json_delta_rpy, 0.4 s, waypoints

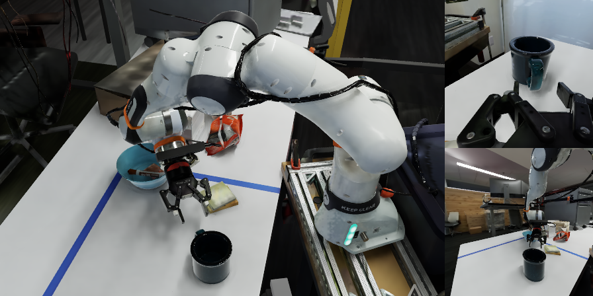R 86 374 72, -91 -24 -34, -26 97 0, 64. Camera -671 390 987, 74 -9 -66, -12 -99 0

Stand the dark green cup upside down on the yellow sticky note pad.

{"arm": {"position": {"x": -53.2, "y": -11.5, "z": -28.7}, "rotation": {"roll": 0.2, "pitch": -2.0, "yaw": 4.2}, "grip": 0.58}}
